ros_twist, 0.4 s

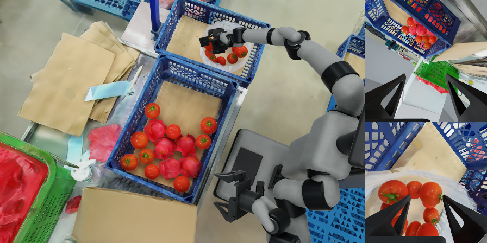R 536 -414 116, 45 -5 -89, 56 -76 33, 73. L 279 266 552, 78 1 -63, -35 83 -43, 89. Camera 366 327 1448, 10 -23 -97, -92 -40 0

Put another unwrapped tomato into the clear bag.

right_twist: {linear: {x: -0.039, y: 0.023, z: 0.255}, angular: {x: -0.05, y: 0.00, z: 0.47}}
right_gripper: {position: 0.073}
left_twist: {linear: {x: 0.000, y: 0.000, z: 0.000}, angular: {x: 0.00, y: 0.00, z: 0.00}}
left_gripper: {position: 0.089}
